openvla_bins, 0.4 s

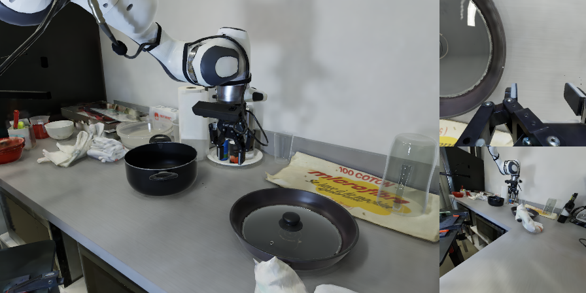R 32 35 871, -1 93 36, -84 -20 50, 62. Camera 499, 0 -94 -35

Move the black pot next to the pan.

86 113 165 128 114 122 179
